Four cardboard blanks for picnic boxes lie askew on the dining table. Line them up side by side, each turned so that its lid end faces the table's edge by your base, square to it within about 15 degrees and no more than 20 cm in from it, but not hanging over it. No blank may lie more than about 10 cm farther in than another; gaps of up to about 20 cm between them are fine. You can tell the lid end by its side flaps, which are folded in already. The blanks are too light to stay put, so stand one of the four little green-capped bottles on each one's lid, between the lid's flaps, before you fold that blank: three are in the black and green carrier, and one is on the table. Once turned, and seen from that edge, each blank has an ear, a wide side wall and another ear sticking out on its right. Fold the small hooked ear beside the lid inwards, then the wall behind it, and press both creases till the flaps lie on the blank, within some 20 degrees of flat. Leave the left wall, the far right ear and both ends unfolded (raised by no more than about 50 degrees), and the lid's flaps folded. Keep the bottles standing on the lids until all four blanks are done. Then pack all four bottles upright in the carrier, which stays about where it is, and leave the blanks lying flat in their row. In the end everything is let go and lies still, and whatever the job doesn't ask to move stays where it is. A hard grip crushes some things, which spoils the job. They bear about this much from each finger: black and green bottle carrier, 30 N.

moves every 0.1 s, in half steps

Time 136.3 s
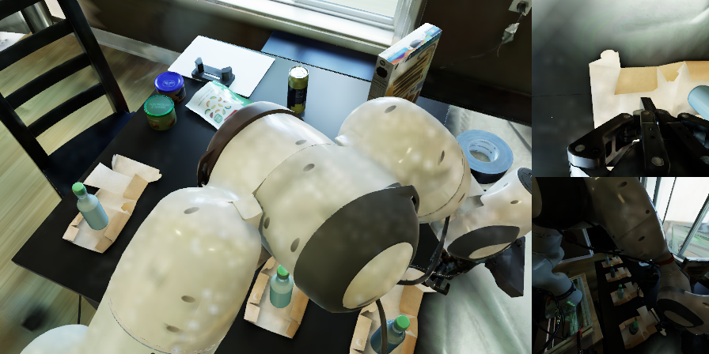C555 R583718335480598497461489409000e508582301

R486508494
R489516494
R494514497
R503510500
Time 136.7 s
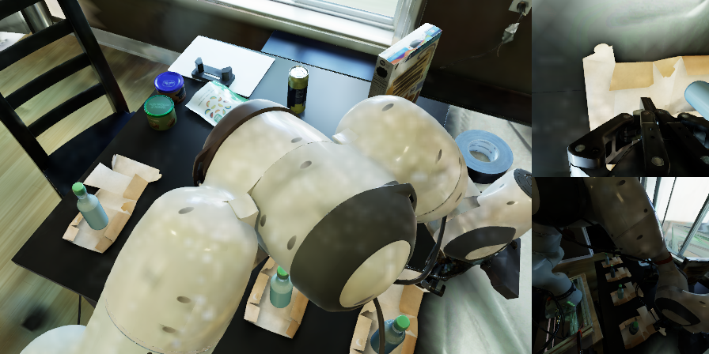C555 R581719335479598495461487409000e508581301

R507508501
R510506501
R510506501
R508506503
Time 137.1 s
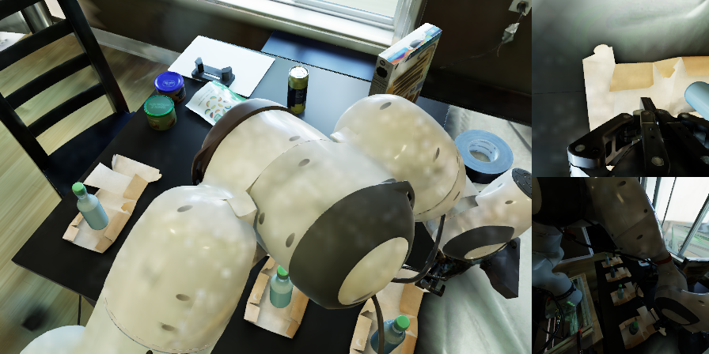C555 R581719334480598495461487409000e507581302

R506506503
R506504503
R503502503
R503500503
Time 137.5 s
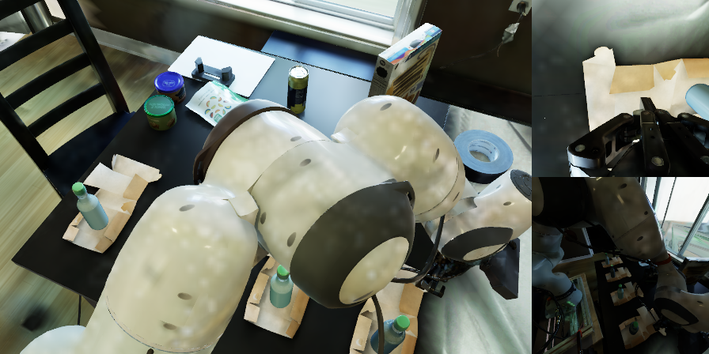C555 R582720334481598495461488409000e508582302

R503498503
R503498503
hold
hold
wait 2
